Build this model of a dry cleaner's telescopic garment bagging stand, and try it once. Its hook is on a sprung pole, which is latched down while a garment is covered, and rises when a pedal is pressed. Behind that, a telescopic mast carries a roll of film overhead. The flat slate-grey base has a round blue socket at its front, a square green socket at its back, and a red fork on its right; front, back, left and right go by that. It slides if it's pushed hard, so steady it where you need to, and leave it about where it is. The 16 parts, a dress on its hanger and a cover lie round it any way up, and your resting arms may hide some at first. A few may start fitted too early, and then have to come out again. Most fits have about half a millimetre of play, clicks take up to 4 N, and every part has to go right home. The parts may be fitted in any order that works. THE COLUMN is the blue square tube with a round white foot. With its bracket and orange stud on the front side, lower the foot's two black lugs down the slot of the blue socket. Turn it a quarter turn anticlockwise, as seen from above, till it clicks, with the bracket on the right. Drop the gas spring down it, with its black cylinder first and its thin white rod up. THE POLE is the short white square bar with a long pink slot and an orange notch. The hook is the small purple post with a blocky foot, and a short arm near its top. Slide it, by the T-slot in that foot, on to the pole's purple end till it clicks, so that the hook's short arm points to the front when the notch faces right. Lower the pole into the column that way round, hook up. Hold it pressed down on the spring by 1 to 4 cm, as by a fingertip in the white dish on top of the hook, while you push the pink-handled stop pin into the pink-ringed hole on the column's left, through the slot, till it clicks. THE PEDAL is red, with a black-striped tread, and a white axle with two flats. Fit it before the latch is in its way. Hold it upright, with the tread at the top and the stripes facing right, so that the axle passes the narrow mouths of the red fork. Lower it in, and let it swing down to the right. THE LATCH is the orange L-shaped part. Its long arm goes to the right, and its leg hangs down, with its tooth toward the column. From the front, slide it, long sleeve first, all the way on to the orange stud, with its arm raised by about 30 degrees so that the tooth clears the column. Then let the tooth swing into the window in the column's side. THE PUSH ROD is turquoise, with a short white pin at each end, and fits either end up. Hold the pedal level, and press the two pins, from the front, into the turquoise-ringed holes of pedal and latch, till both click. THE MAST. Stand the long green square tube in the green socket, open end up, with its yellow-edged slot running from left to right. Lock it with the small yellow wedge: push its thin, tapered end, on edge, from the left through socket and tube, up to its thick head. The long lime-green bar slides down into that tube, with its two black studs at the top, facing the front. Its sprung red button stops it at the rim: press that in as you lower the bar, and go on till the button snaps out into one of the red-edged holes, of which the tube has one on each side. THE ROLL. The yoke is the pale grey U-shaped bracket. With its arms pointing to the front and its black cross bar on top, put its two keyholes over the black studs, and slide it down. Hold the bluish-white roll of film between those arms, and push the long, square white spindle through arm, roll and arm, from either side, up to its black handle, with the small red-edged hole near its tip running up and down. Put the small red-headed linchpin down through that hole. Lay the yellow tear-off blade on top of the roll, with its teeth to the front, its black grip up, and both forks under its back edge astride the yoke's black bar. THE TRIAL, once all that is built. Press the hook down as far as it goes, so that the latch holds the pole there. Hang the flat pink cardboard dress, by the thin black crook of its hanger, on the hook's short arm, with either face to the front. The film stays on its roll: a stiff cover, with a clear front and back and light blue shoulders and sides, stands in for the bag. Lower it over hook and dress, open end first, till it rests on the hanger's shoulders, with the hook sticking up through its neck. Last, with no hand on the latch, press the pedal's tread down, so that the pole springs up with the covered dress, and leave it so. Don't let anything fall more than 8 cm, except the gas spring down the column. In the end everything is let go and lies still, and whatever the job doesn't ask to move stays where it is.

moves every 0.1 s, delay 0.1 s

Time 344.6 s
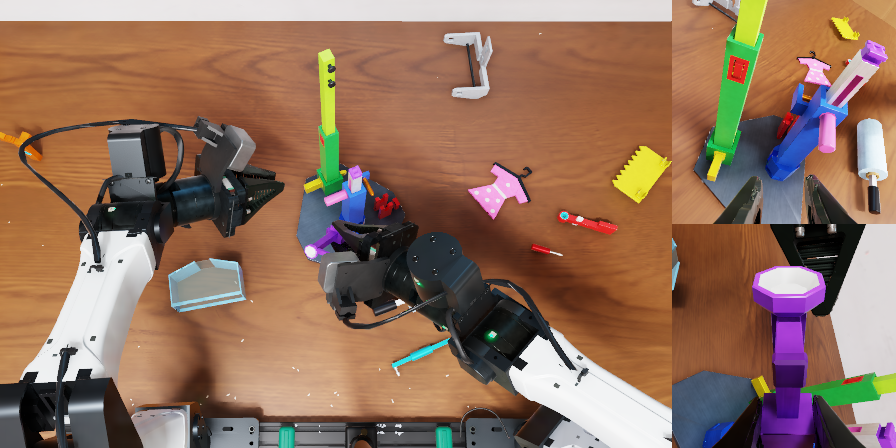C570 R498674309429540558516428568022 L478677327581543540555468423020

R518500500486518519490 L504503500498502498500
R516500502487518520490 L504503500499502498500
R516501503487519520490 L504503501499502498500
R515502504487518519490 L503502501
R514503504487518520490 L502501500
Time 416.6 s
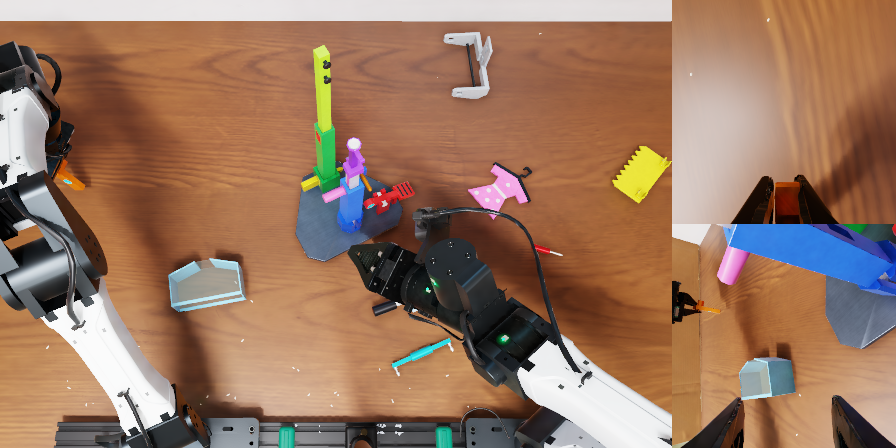C570 R505688304431552551558581495039 L378710346460592497518511598010

R475460487490512514500 L537470503509493485491
R478461490492511514500 L533470505509493487491
R479467496494511513500 L535471504509493486491
R479473500495510511500 L538475500507493485491
R481478502496508509500 L536478500507493486491
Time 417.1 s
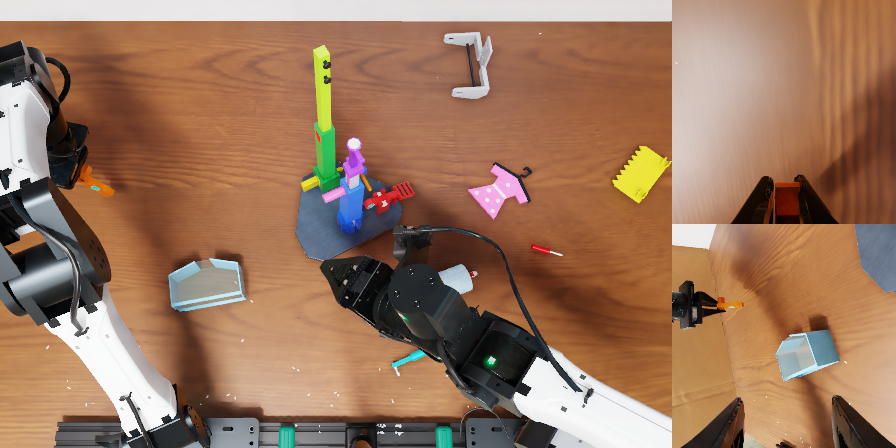C570 R495680297431552550548585478039 L393706340482598492511510599010

R484484506498506507500 L539480497505493484491
R486487509500504506500 L542483492503493482491
R487486509501503505500 L539486493503494484491
R489484507502502505500 L541485493503494483491
R491481505502501505500 L544484492502493482491
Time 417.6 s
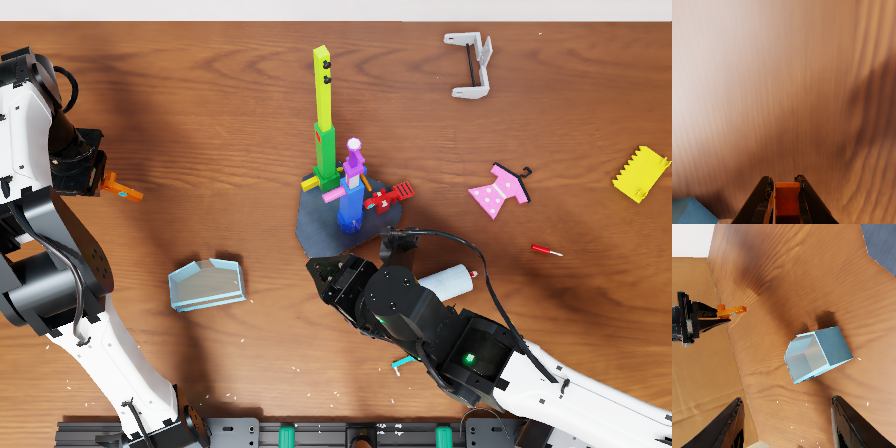C570 R492682298432553551546584472039 L405703334501599490506510599010

R493480504503501505500 L541485493502494483491
R493481504503501505500 L542485493503493482491
R493482504503501504500 L544485491502493481491
R493482504503501504500 L541485491502493482491
R495485503502501504500 L543484492502493482491
